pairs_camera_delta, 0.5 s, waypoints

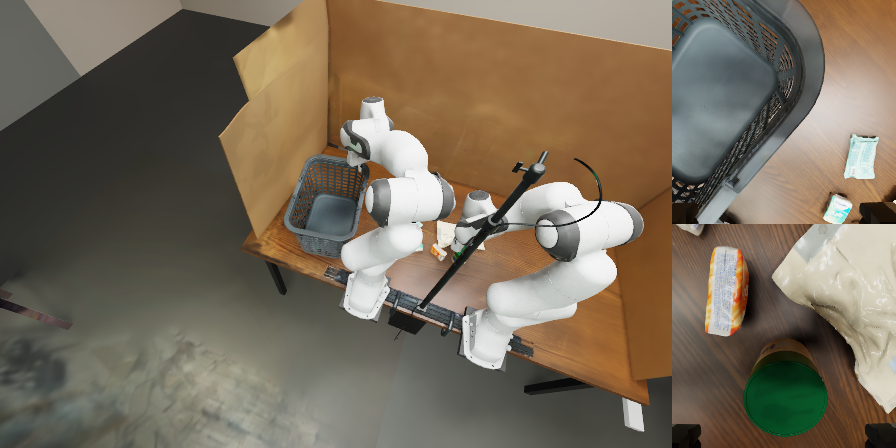R 565 81 1317, 15 66 74, 73 -57 37, 78. L 144 -245 1263, 6 66 75, 91 -35 24, 77. Camera 1300, 0 -54 -84

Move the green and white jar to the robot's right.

L: position x=-21 y=-15 z=+2 rotation rx=-1.1 ry=+1.9 rz=+1.2 grip=+1
